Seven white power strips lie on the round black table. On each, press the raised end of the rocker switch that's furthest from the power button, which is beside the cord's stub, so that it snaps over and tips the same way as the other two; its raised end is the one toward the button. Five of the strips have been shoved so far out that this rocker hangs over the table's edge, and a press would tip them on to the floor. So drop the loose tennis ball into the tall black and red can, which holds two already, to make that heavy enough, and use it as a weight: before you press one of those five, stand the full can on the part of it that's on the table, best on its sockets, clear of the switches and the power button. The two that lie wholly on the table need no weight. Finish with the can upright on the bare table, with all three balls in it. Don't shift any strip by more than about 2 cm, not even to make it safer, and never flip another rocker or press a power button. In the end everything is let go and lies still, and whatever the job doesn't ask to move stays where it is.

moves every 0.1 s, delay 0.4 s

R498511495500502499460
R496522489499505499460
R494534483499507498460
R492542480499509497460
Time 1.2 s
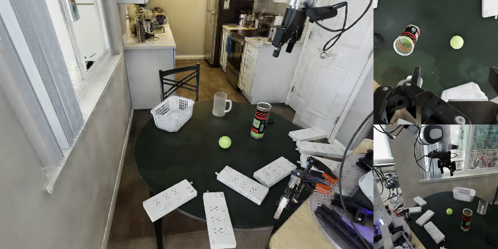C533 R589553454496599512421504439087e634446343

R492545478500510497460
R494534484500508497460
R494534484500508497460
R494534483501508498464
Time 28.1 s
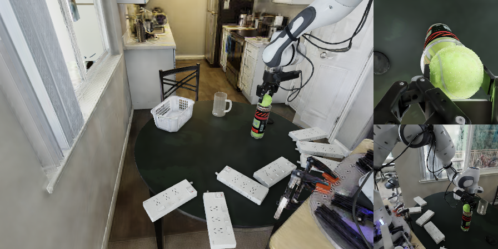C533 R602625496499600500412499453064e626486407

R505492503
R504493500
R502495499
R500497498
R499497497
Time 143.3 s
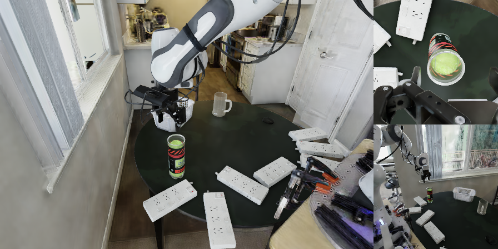C533 R480611412500600500423500564087e566485356

hold
hold
hold
hold
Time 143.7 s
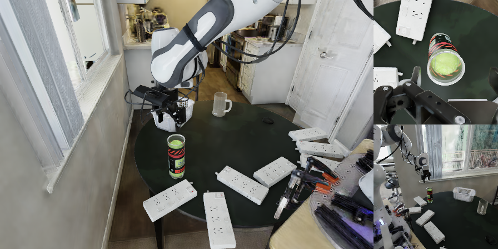C533 R480611412500600500423500564087e566485356

hold
hold
hold
hold
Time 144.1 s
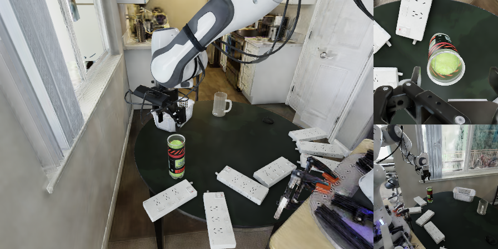C533 R480611412500600500423500564087e566485356

done
